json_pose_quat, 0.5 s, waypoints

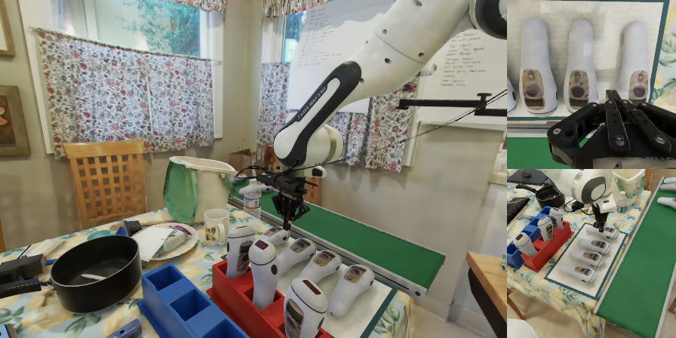R 630 -156 102, 3 3 -100, 94 -35 2, 0. Camera 456 521 471, 39 -88 -27, -91 -41 4
{"arm": {"position": [0.630, -0.156, 0.102], "rotation": [0.003, -0.822, -0.569, -0.023], "gripper": 0.000}}

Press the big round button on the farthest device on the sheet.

{"arm": {"position": [0.680, -0.183, 0.081], "rotation": [0.003, -0.826, -0.564, 0.000]}}
